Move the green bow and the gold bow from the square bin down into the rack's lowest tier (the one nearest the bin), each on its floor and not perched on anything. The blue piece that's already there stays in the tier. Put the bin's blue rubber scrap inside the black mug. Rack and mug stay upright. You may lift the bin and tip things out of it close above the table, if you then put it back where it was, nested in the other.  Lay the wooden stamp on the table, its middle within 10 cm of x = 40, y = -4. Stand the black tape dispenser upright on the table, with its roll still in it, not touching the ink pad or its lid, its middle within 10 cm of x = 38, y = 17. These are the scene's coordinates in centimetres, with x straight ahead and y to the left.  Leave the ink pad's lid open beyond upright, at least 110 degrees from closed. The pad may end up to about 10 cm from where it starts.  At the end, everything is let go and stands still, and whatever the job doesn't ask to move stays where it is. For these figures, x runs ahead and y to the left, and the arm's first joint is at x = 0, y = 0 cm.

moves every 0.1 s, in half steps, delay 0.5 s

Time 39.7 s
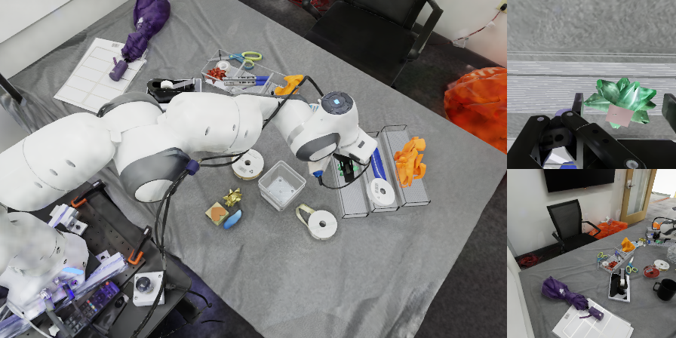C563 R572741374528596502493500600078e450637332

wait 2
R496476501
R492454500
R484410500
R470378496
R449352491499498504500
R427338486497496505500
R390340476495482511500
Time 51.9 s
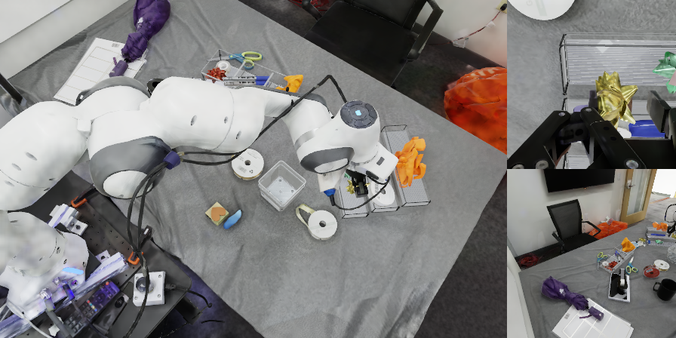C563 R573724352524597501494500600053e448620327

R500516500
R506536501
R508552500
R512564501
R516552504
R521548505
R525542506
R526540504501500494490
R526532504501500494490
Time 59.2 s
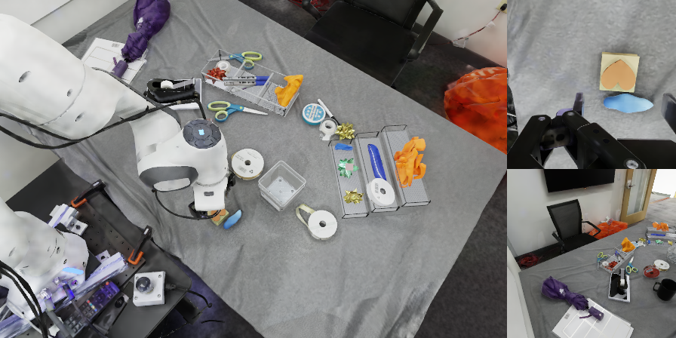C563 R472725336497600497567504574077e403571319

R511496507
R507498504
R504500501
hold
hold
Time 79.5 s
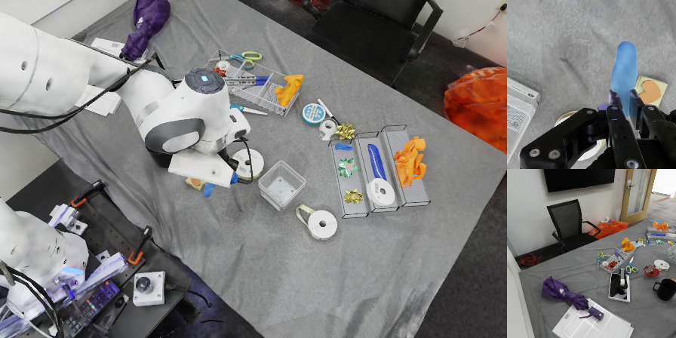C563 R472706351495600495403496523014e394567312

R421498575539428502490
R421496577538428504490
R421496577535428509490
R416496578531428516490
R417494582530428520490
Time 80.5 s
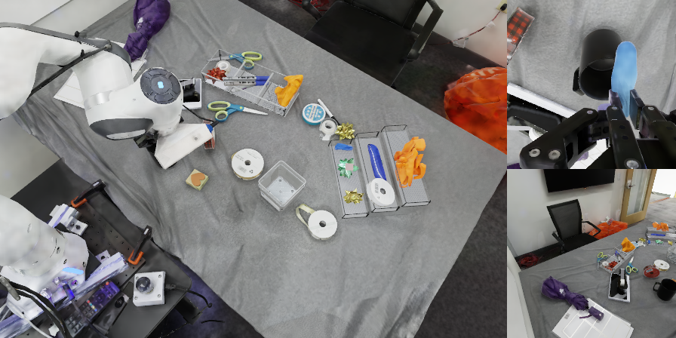C563 R434701377471592527426496433014e385565301

R524508510
R524506510
R518506511
R513506507
R505506505
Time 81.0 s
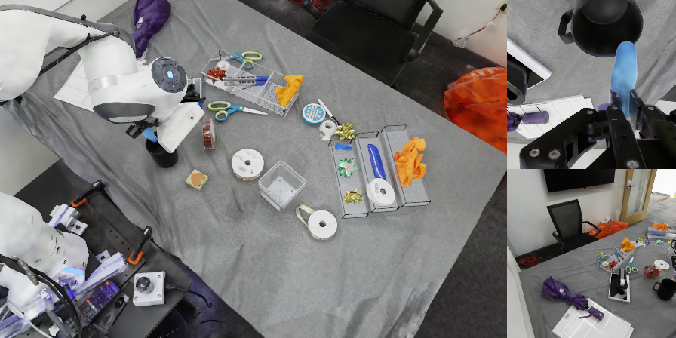C563 R423700385457587526447499415014e387565306

hold
hold
hold
R499496498
R499496498
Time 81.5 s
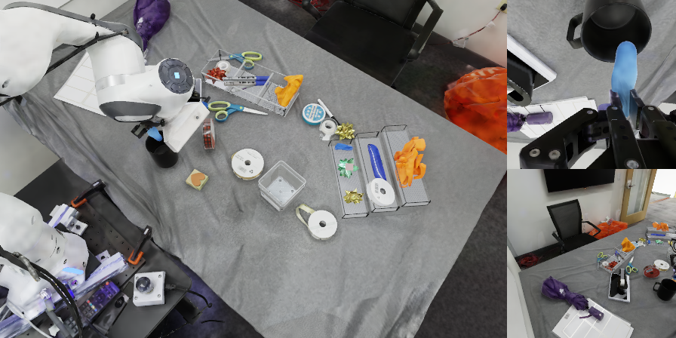C563 R426701387457586527447500415014e388566309

R499496498
R498496500
R498496500
R498496500
R498496500
R503516497
R507538496
R508562494
R508584492
R510594492
R512594493493500494490
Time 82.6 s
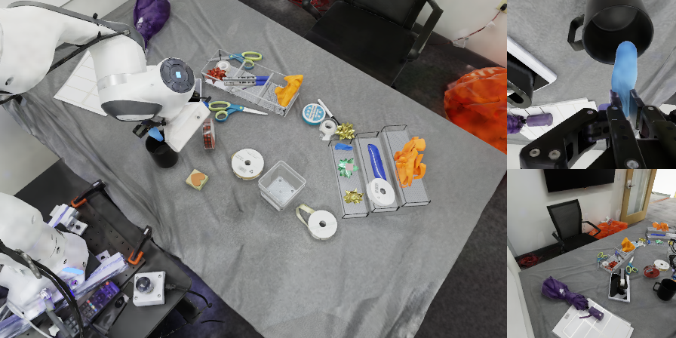C563 R427702387457587526447500415014e388566311

R513584497493500494490
R514562502493500494490
R514552503495500495490
R514546503496500493490
R514542503498498493490
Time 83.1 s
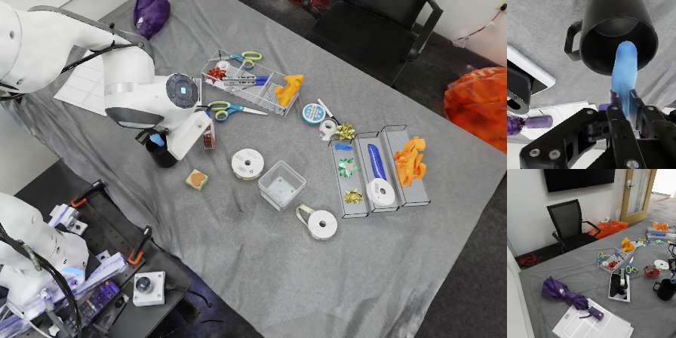C563 R426709386455585529446500416014e390567317

R512542501498498493490
R512542501495498495490
R512542501495500495490
R512542501495500495490
R511538499495500495490
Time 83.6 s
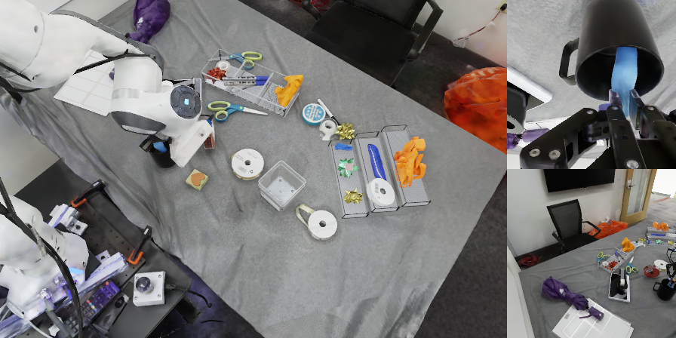C563 R426717386456585528446500416014e393570326

R511532499495500495490
R511526497497500495490
R513522499497500495490
R513520499497500495490
R511518497497500495490
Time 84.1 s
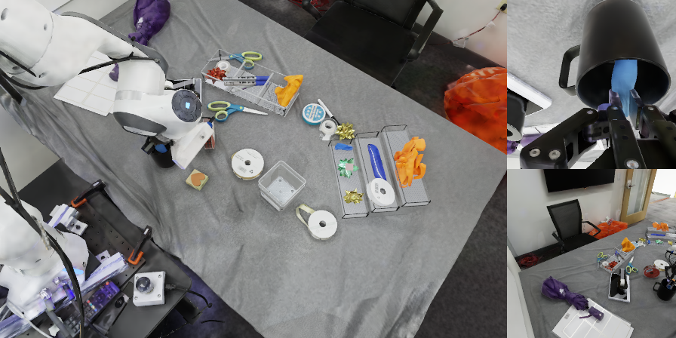C563 R426721386456585528446500416014e394571330

R509516496
R507512498
R505506497
R504502499
hold
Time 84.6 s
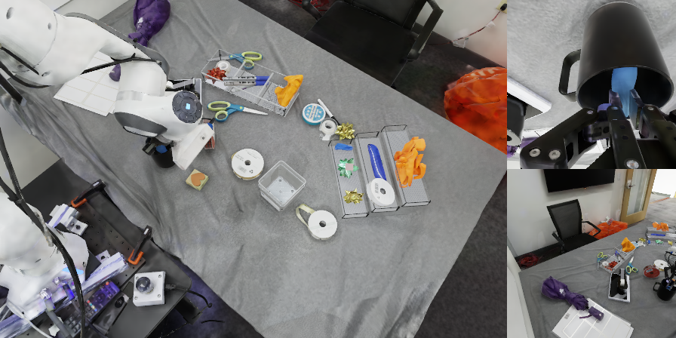C563 R427723387456586528446500416014e394572332

hold
R498496501
R498496501
R498496501
R498496501
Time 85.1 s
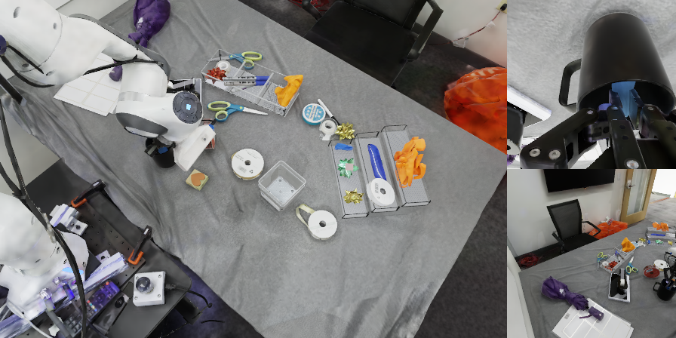C563 R428725386458587526446500416014e395573334

hold
hold
hold
R498498500500500500514
R498498500500500500513
R498498500500500500513
R498498500500500500505
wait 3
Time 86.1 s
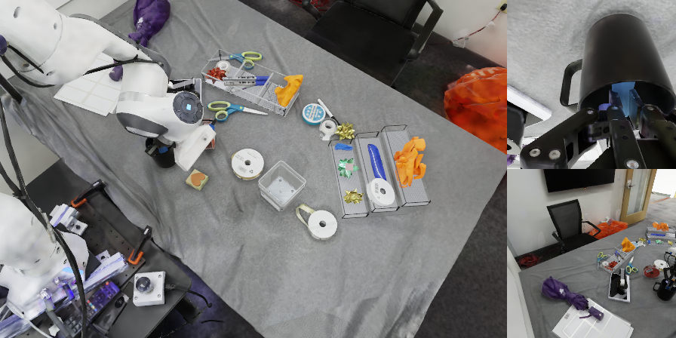C563 R428725386458587527446500416018e395573334

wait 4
R506450491
R518400486
R521374507497494495540
R514364533496488491540
R500400591491470479540
R489442640483456469540
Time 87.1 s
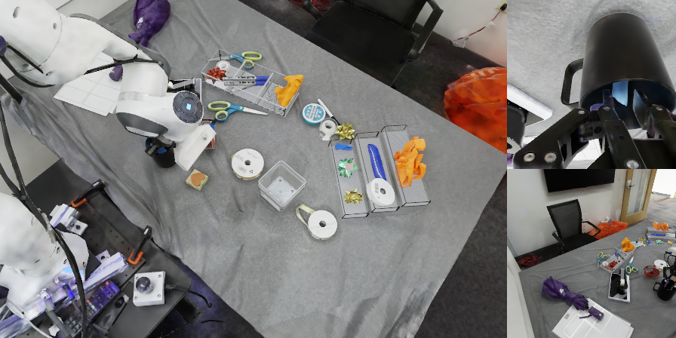C563 R428725386458587527446500416026e394573332

R483482681479446460540
R485510703477444453533
R497536706477446451524
R511552701481448452516
R519568693485454455507
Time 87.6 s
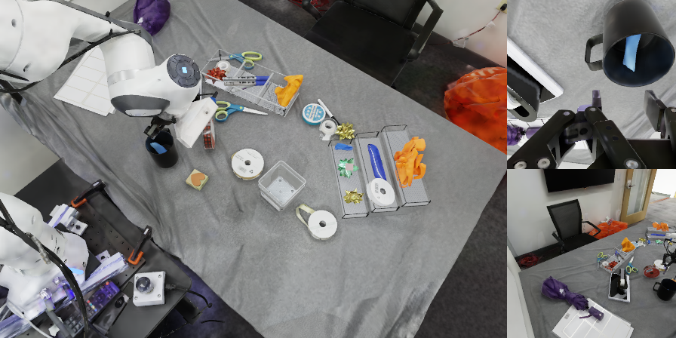C563 R432705392463590522455503411051e390568321

R525578686488458458500
R526568633489472468500
R526554583491484479500
R527536540493494488500
R526520519496498493500
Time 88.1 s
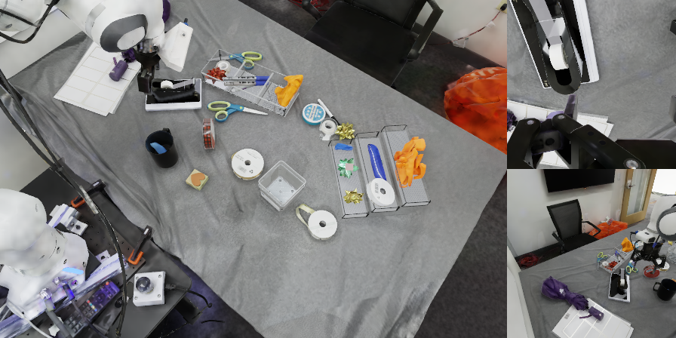C563 R426701427484599506489504401088e386573336

R522512510495500495500
R519512505495500495500
R514514503
R508516502
R502512500
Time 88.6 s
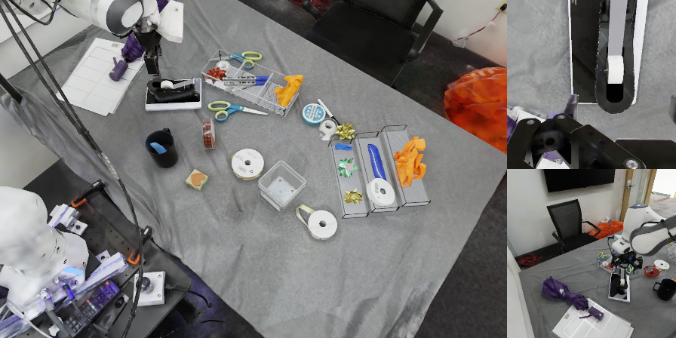C563 R426709446498600501505502400088e384583353

R499504498
R499498498
R497494497
R497494497
R497496497
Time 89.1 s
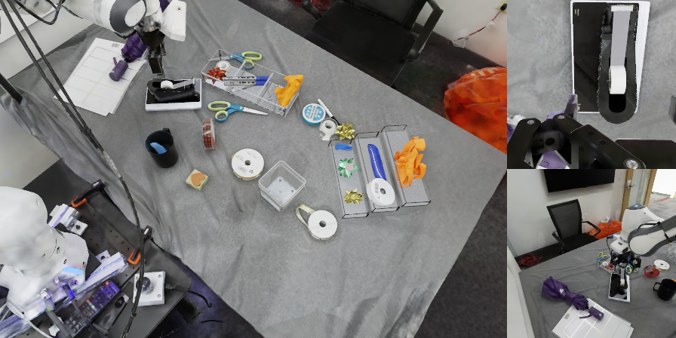C563 R429710447501600500505500400088e384584354

R497496495
R497496495
R497496497
R497496497
R497496497
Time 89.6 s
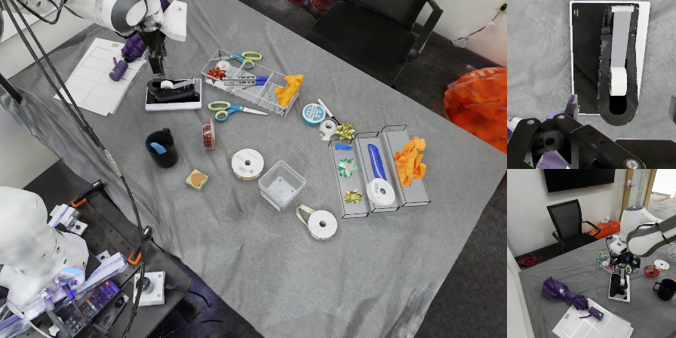C563 R429711447501600499505499400088e384585356

R498526493
R496556491
R497576489
R497594495
R499596504
R502588509506502501500
R503566513508502502500
R502554515508502502500
R502546515508500502500
R502542517508500502500
R502542515506498501500
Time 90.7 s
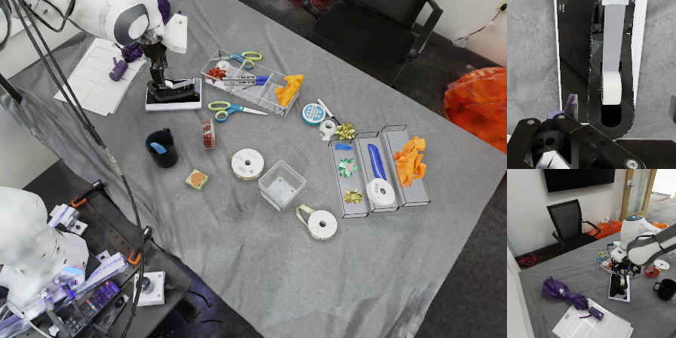C563 R428721444501600497505497400088e384588359

R502540515505498503500
R502540517505498503500
R503538519508498502500
R505538520508498502500
R505532520508498502500
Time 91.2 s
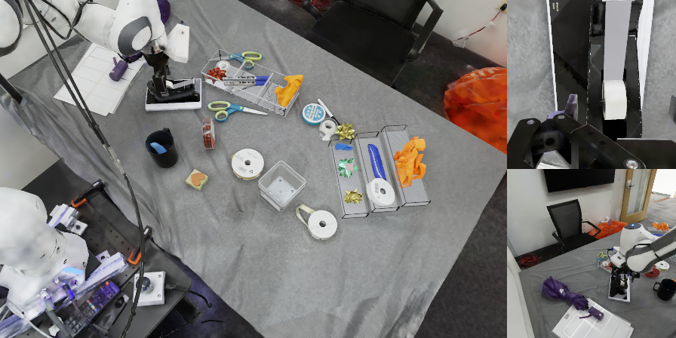C563 R428729444501600497504497400088e385591362

R503528519508498502500
R505522520508498502500
R503518519508498502500
R503518519505498503500
R504518517505498503500
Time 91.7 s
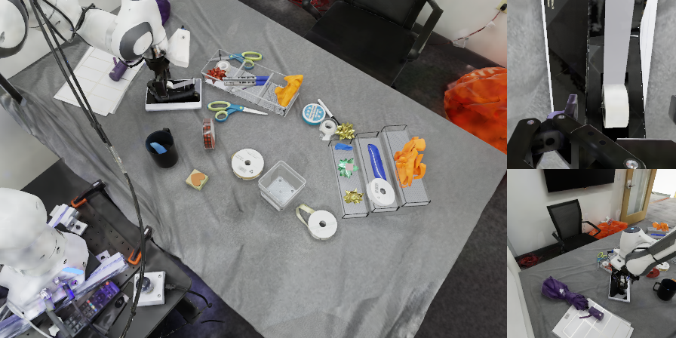C563 R428733443501600497504497400088e386593363

R504516516
R506514510
R502508507
hold
hold
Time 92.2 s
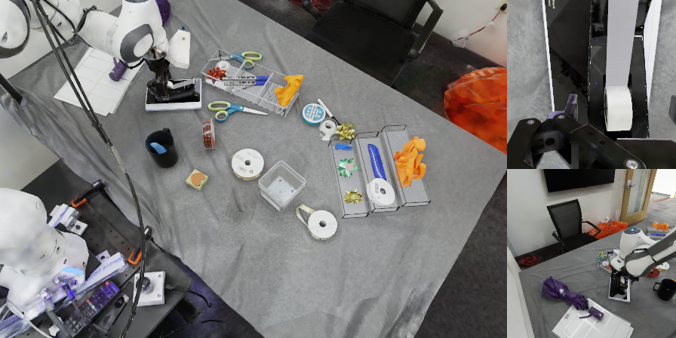C563 R428734444501600498504498400088e386594364

R498494500
R499496498
R499496496
R499496496
R499496496
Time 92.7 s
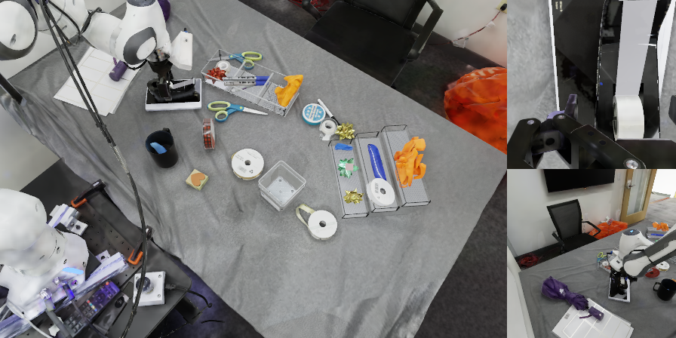C563 R429736446500600499504499400088e387596365

R499496496
R499496496
R499496496
R499496496500500500460
R499496496500500500460
R499496496500500500460
R499496496500500500460
R499498496500500500460
R499498496500500500460
R499498498500500500460
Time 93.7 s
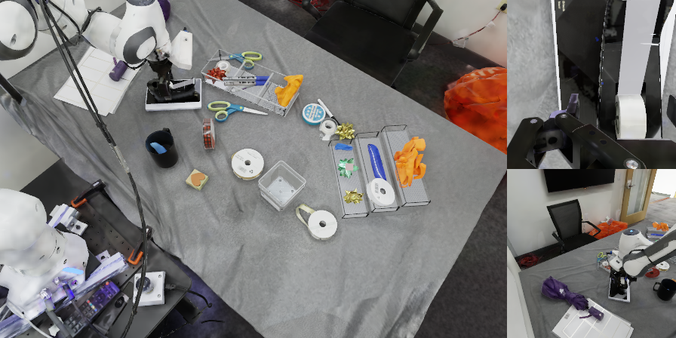C563 R429736446500600500504500400081e387596365

R499498498500500500460
R499498498500500500460
hold
hold
hold
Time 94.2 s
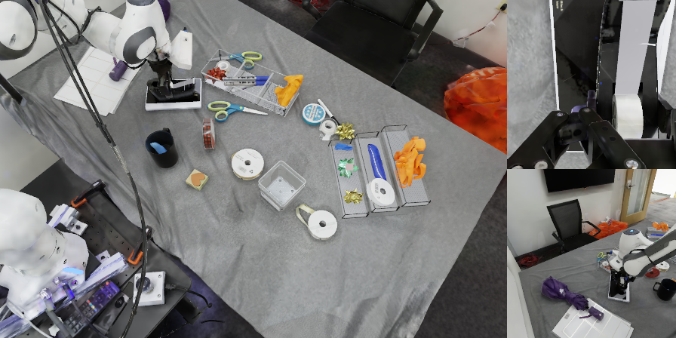C563 R429736446500600500504500400055e387596365

hold
R499460498
R499424498
R484416475
R469418451
R466440446
R458466429
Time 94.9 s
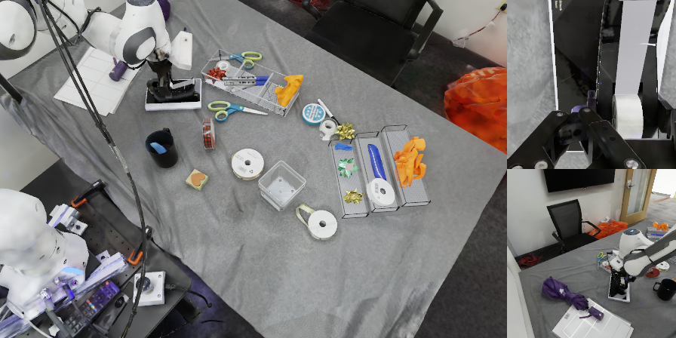C563 R428736445500600499504499400055e387595365

R455484425
R454492420500500494490
R468492440501500494490
R465494442501500494490
R466494440501502494490
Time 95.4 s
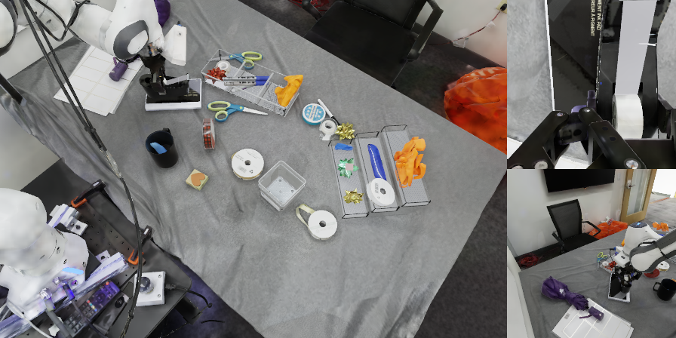C563 R425726440498600500505500400055e385587358

R465494442503502495490
R472512456503502495490
R484522475503502495490
R491530494503502495490
R500532508503504495490
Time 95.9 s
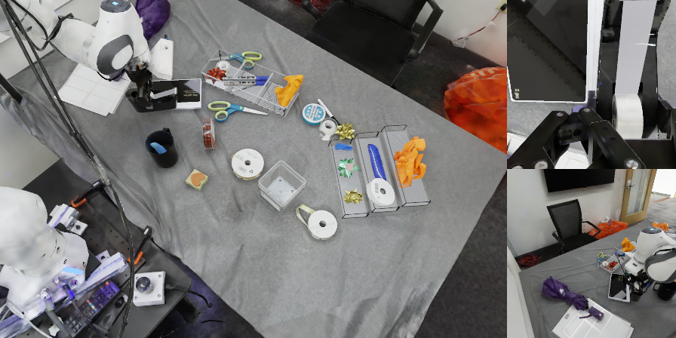C563 R416727427498600498506498400055e383581351

R504532517503504497490
R507532522505504497490
R508530525505504497490
R510528525504504499490
R512526526
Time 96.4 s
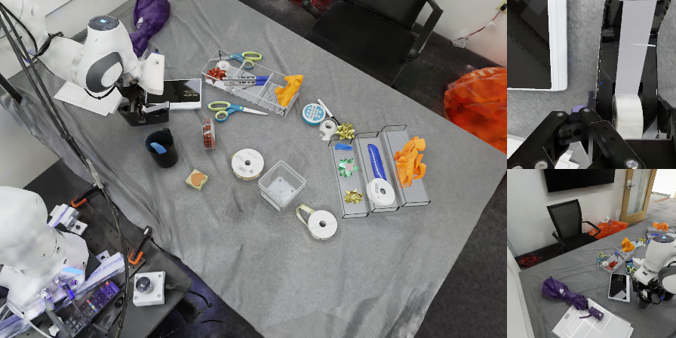C563 R411731417499600498507498400055e382579348

R512524526
R513522528
R513516530
R512512532
R512508532
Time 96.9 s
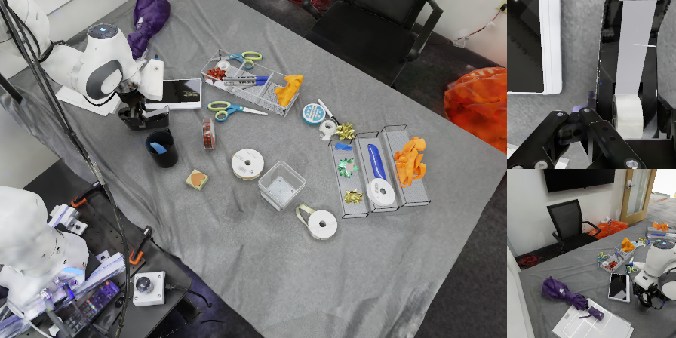C563 R410736416499600498507498400055e382581351

R512506532
R512504532
R512504532
R512506528
R508506518
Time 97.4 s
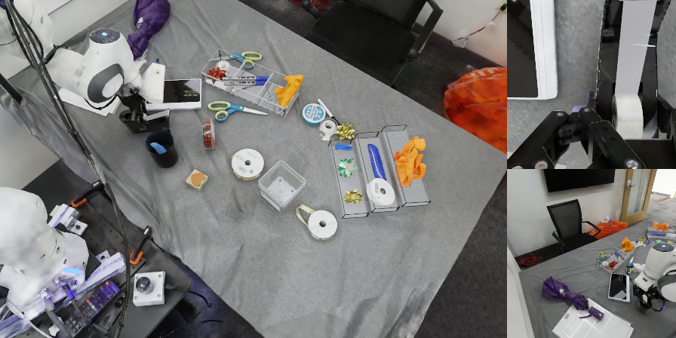C563 R410739415499600498506498400055e382582353

R504506509
R500504502
hold
R499496498
R499496498
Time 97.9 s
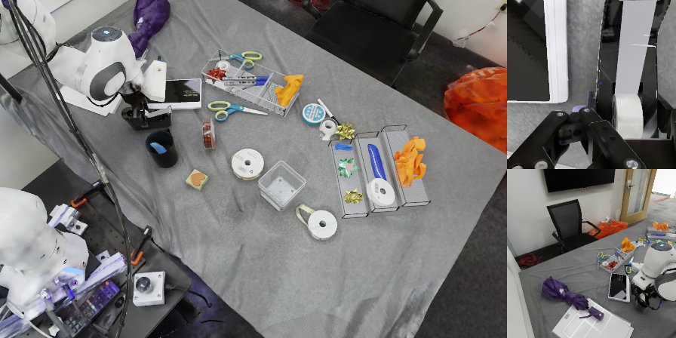C563 R411739419499600500506500400055e383583354

R499494498
R499494498
R499494498
R499494498
R499494498
R499496498
R499496498500500500533
R499496498500500500533
R499496498500500500533
R500500494498500500526
R499506489496500499517
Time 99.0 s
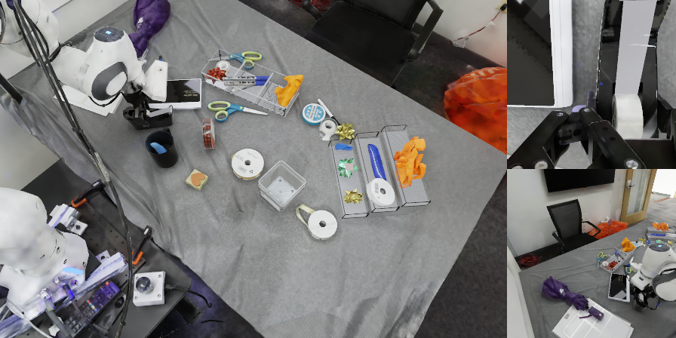C563 R412740420500600500506500400055e383584355

R497512487496500499508
R499510489
R500508494
R500506498
R501504502
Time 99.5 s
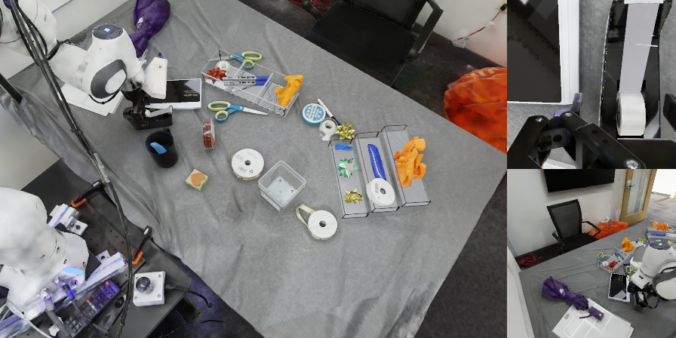C563 R412738421500600501506501400084e383584354

R501504502
R501504502
R501504502
R501472502
R501438502
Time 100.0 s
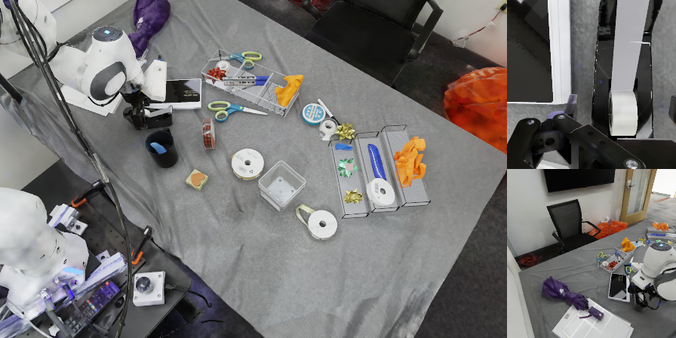C563 R411739419499600500506500400088e383584354

R501388504
R497346505
R505370545491502504500
R513414578479502503500
R528480623467502502500
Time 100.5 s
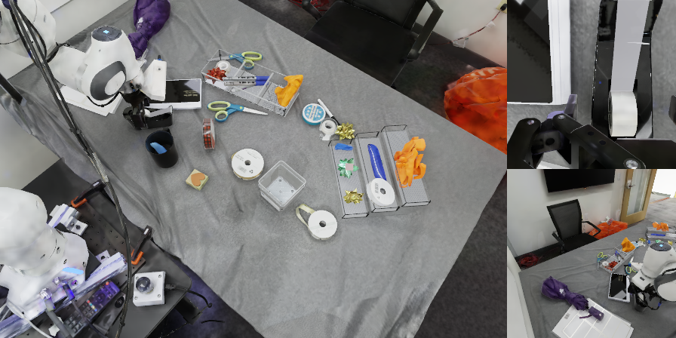C563 R412738419501600500506499400088e382583353

R538532650461500498500
R537558631466500497500
R540576636466500497500
R532570607472500497500
R534558616473500499500
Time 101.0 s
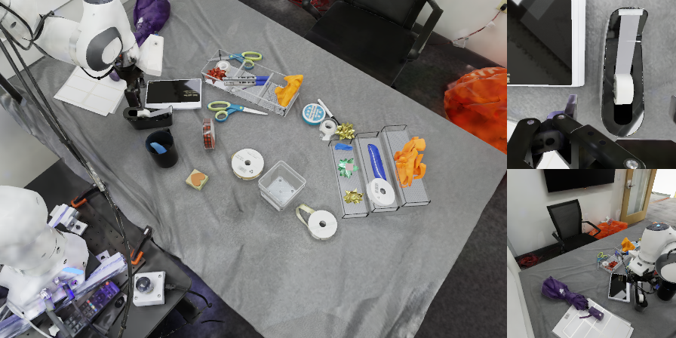C563 R413719425500600494506494400088e381578346

R531548605477500500500
R522532582485502502500
R514524557491502504500
R508516535497502505500
R503506521499502506500
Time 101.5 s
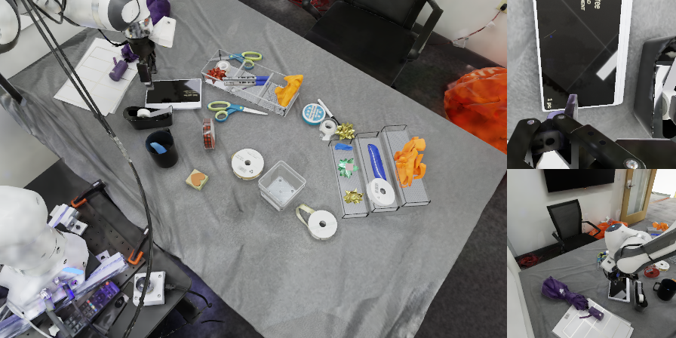C563 R418725444503596474506474404088e382596366

R498500516500502506500
R497498512500502506500
R498500510
R499502504
R500504502
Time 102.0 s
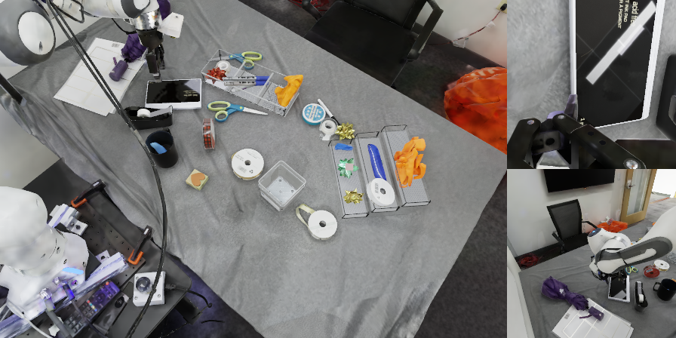C563 R422730454505594465505465406088e384612376

R498504500
R496502499
hold
hold
hold
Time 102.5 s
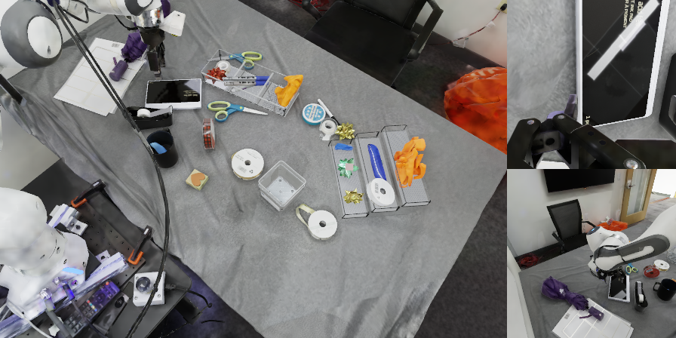C563 R422729456502594466505466406088e386614376

hold
R500522500
R501548502
R501564504
R502576509
R503568511
R504556509
R505534495
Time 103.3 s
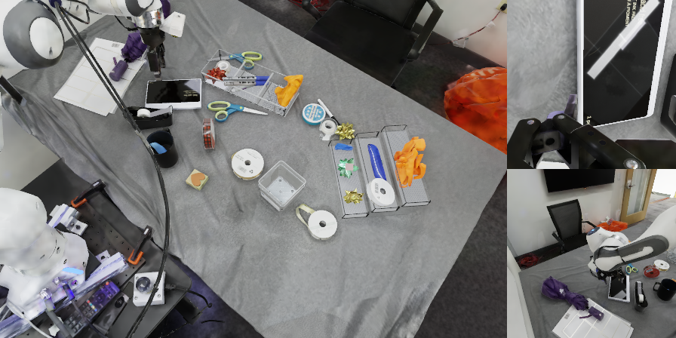C563 R422730456502594465505465406088e386615377

R505518481506502501500
R504506483506504501500
R503500472
R501494465
R499492463
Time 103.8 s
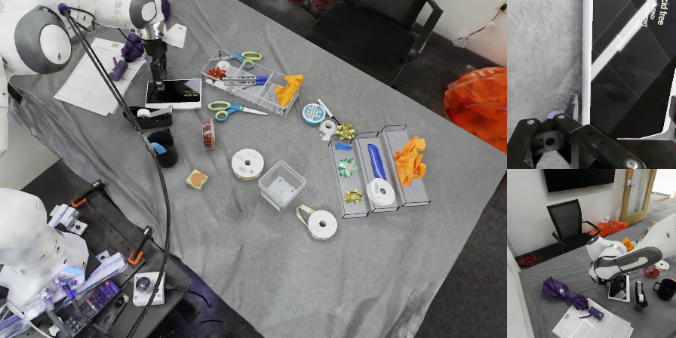C563 R421741454502593463506463407088e387621379

R498490467
R498488468
R498490468
R498490467
R499492465
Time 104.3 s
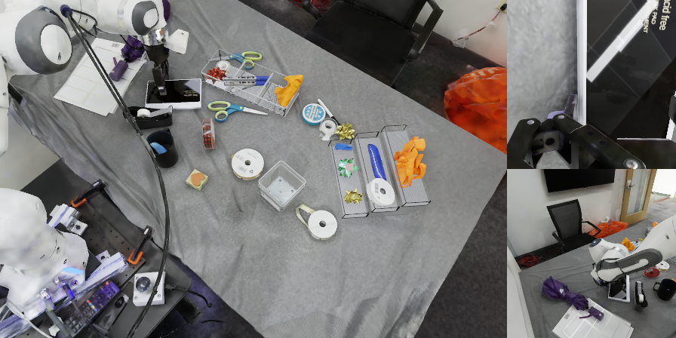C563 R423744452502593464505464407088e387620378

R499492465
R498492468
R498490475
R499490479
R498492483
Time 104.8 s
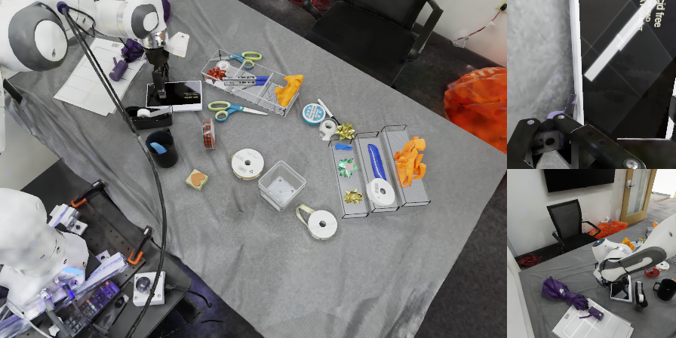C563 R423744448502593464504464407088e387617377

R498492483
R498492483
R496492483
R496494483
R496500484
